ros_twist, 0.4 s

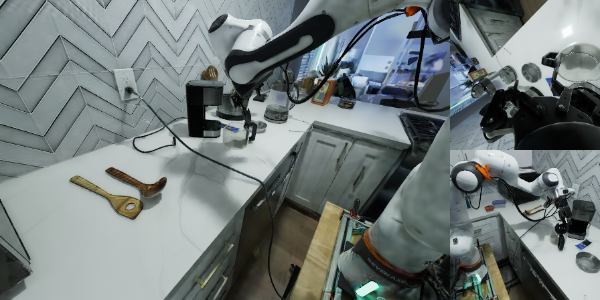R 573 -199 196, -5 -64 -77, 39 69 -60, 88. Camera 195 458 411, 52 -67 -53, -77 -64 6

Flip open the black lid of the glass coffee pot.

twist: {linear: {x: -0.022, y: -0.044, z: -0.008}, angular: {x: -0.01, y: 0.00, z: 0.00}}
gripper: {position: 0.088}
